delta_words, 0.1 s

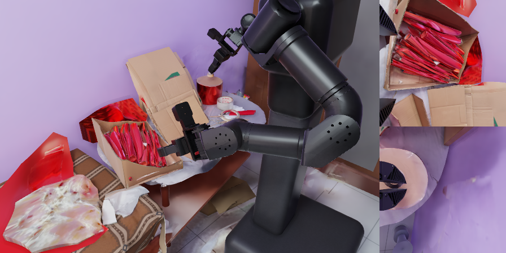R 114 636 1513, -42 85 32, 61 0 79, 8. L -67 643 857, -46 59 66, 82 0 57, 94. Camera 799, 0 55 84, 100 0 0

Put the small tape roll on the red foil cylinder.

R down 11 away 1 tipaway 0 close 5
